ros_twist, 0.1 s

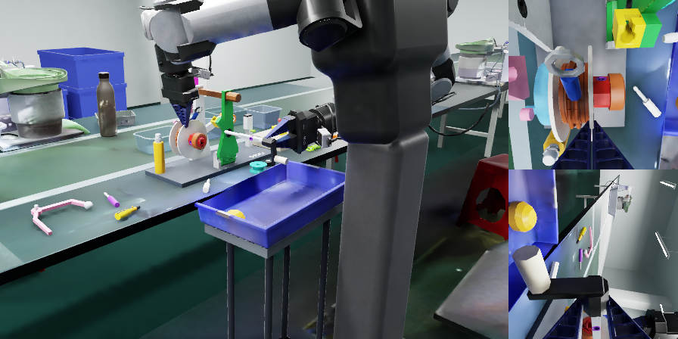R 232 77 126, 16 97 -19, -5 20 98, 24. L 449 185 155, 1 -22 -98, -100 -3 0, 4. Camera -569 1004 473, 64 -69 -33, -73 -68 1

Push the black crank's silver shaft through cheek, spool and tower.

right_twist: {linear: {x: 0.016, y: -0.035, z: -0.014}, angular: {x: 0.02, y: 0.12, z: -0.15}}
right_gripper: {position: 0.000}
left_twist: {linear: {x: 0.000, y: 0.000, z: 0.000}, angular: {x: 0.00, y: 0.00, z: 0.00}}
left_gripper: {position: 0.000}
